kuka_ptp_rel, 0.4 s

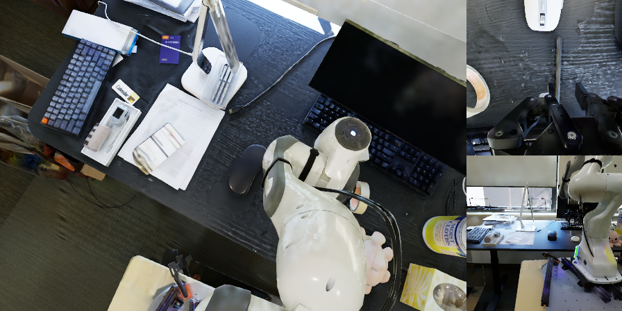R joints -5 24 0 -124 1 148 9, 561 -56 91, -1 0 -100, 24 97 0, 34. Camera 324 84 1044, 19 8 -98, 38 -93 -1

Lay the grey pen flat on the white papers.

PTP_REL {A1 0.17, A2 -0.07, A3 -0.10, A4 0.02, A5 0.08, A6 -0.05, A7 0.01}
GRIP(33.7)
